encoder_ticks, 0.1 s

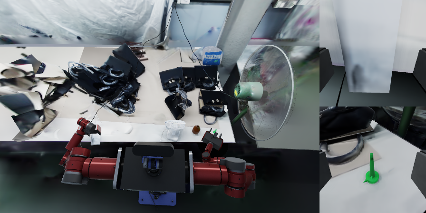R joints 115 -51 -2 99 -32 -94 -58, 372 -472 87, 78 -45 -43, -50 -87 1, 77. L joints -86 -57 104 -117 -32 102 -34, 321 542 64, 1 0 -100, 15 -99 0, 78. Camera -104 -33 1424, 46 2 -89, 5 -100 0
3359,1462,2024,3178,1682,981,1387,77,1065,1404,3228,716,1687,3207,1656,78

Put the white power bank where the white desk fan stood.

3359,1462,2024,3178,1682,981,1387,78,1072,1403,3224,745,1686,3181,1675,78
